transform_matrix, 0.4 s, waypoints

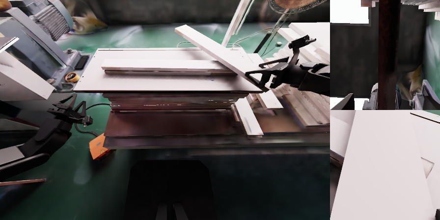R 567 -325 310, 76 48 -44, 54 -84 1, 81. L 487 403 224, 99 -14 1, 0 0 -100, 52. Base. Camera 222 26 588, 51 1 -86, 1 -100 -1
right matrix: 0.364 0.536 0.762 0.567 0.245 -0.844 0.477 -0.325 0.899 0.013 -0.438 0.310; gripper: 0.081
left matrix: -0.142 0.005 0.990 0.487 -0.990 -0.002 -0.141 0.403 0.001 -1.000 0.005 0.224; gripper: 0.052
base: 0.000 0.000 0.000

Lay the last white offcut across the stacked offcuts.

right matrix: 0.219 0.844 0.490 0.612 0.366 -0.537 0.760 -0.245 0.905 0.013 -0.426 0.310; gripper: 0.040
left matrix: -0.141 0.005 0.990 0.487 -0.990 -0.002 -0.141 0.402 0.002 -1.000 0.005 0.224
